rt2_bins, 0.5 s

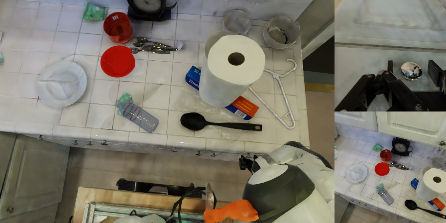R 314 -401 -140, 44 6 -90, -11 99 1, 55. Camera 227 -34 860, 26 3 -97, 10 -100 0

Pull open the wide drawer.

0 129 129 128 127 128 130 211
